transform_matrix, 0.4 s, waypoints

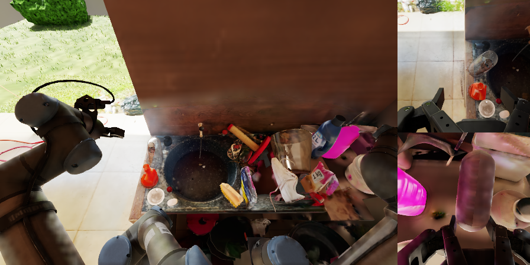R 504 -1025 119, 47 6 -88, 12 -99 0, 49. L 371 356 420, 48 2 -87, 0 -100 -2, 88. Camera -42 -2 911, 66 1 -75, 0 -100 -1
right matrix: 0.874 0.124 0.470 0.504 0.110 -0.992 0.057 -1.025 0.473 0.002 -0.881 0.119; gripper: 0.049
left matrix: 0.875 0.000 0.484 0.371 -0.010 -1.000 0.018 0.356 0.484 -0.020 -0.875 0.420; gripper: 0.088

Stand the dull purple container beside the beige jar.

right matrix: 0.876 0.123 0.467 0.506 0.107 -0.992 0.060 -1.024 0.471 -0.003 -0.882 0.093; gripper: 0.009
